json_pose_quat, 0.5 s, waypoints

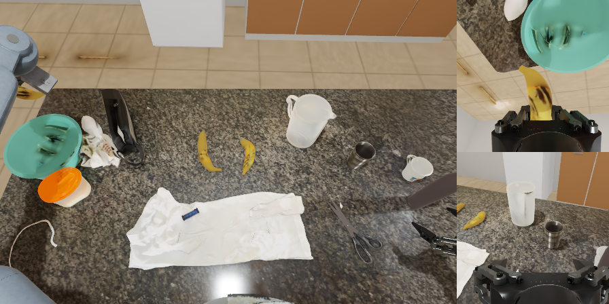R 296 -461 238, 76 29 -58, 35 -94 -1, 103. L 647 662 293, 31 61 -73, -93 34 -10, 32. Camera 109 31 889, 49 0 -87, 0 -100 0
{"right": {"position": [0.296, -0.461, 0.238], "rotation": [0.086, -0.875, -0.157, -0.451], "gripper": 0.103}, "left": {"position": [0.647, 0.662, 0.293], "rotation": [0.328, -0.547, 0.751, 0.169], "gripper": 0.032}}

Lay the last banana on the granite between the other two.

{"left": {"position": [0.707, 0.476, 0.228], "rotation": [0.321, -0.407, 0.845, 0.131], "gripper": 0.020}}
